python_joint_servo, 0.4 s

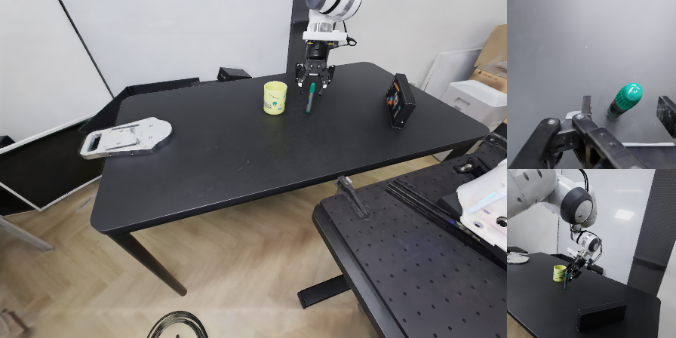R joints -18 56 27 -81 -3 103 34, 573 101 77, -52 28 -80, 48 88 0, 66. Camera -55 535 457, 65 -21 -73, -32 -95 -2
arm.servo_j([-0.308, 0.977, 0.467, -1.412, -0.054, 1.790, 0.598])
arm.gripper.move(0.066)

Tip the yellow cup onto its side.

arm.servo_j([-0.306, 0.868, 0.492, -1.384, -0.071, 1.710, 0.571])
